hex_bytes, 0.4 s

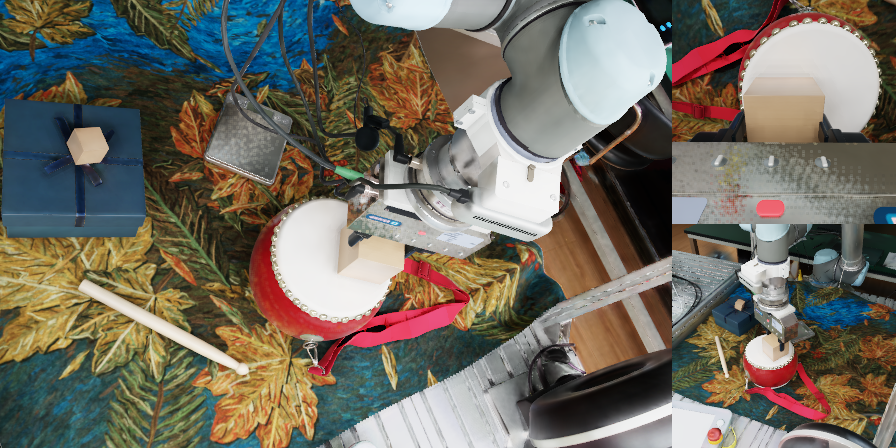R 311 595 294, -1 100 0, -100 -1 8, 59. Camera 761, 36 83 43, 92 -40 0

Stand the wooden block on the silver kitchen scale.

62295D548800800800D50
